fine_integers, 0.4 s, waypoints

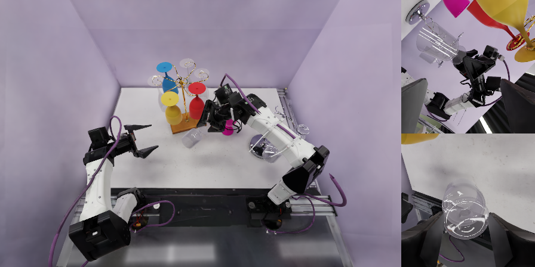R 282 -3 259, 35 52 -78, -5 -82 -57, 56. L 240 222 247, 60 -73 -34, 69 24 69, 91. Camera -110 11 858, 51 0 -86, 0 -100 0
28234,-344,25933,-25099,2040,-4292,5597,23952,22175,24739,14481,12621,-414,9080

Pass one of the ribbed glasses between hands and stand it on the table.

27186,8798,25946,-21583,9428,-2114,4504,23943,22086,24985,14478,12532,-378,9080
